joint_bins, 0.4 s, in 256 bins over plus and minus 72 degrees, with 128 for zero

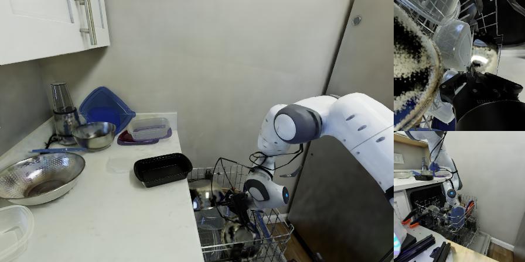R joints 15 59 -7 -108 146 137 -65, 619 144 -259, 64 46 -62, 58 24 78, 8. Camera -110 522 516, 87 -26 -42, -27 -96 4

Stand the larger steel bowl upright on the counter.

128 123 128 126 126 131 130 0
